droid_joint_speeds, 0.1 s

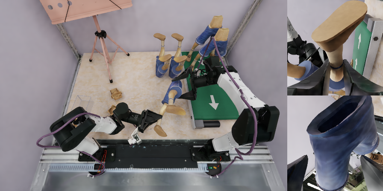R joints 5 87 72 -56 -59 57, 276 -124 241, 11 87 -48, -61 -32 -72, 92. L joints -47 88 20 69 61 90, 141 -33 176, -31 -95 0, 0 -1 -100, 20. Camera -117 19 860, 50 3 -87, 0 -100 -4

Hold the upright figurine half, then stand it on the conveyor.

[0.00, 0.00, -0.01, 0.01, 0.00, 0.01, 0.00, 0.00, 0.00, 0.00, 0.00, 0.00, 0.00, 1.00]
